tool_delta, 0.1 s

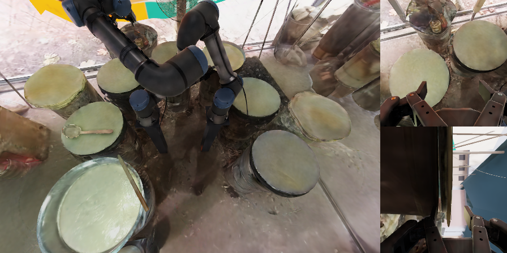R 222 863 977, 81 0 59, 0 -100 0, 49. L -355 469 870, -2 88 47, 100 0 5, 88. Camera 868, 2 90 44, 100 -2 0

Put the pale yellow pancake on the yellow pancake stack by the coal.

R514498506500505500499
